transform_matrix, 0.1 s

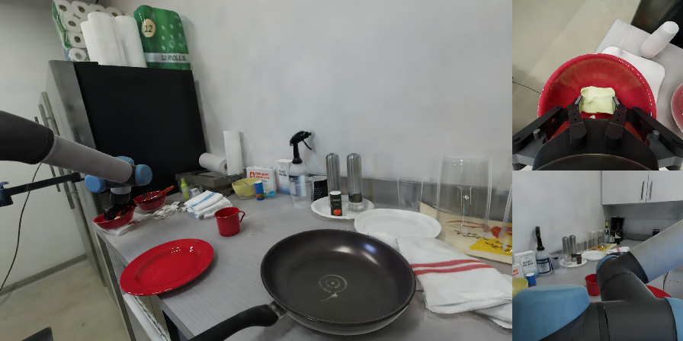R 457 626 35, -21 38 -90, 87 50 0, 53. Camera 272 -533 392, 66 71 -22, 70 -70 -14
matrix: -0.452 0.866 -0.214 0.457 0.778 0.500 0.380 0.626 0.436 0.005 -0.900 0.035; gripper: 0.053

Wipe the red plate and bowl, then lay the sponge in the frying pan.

matrix: -0.450 0.867 -0.214 0.457 0.780 0.499 0.379 0.625 0.435 0.004 -0.900 0.031; gripper: 0.013
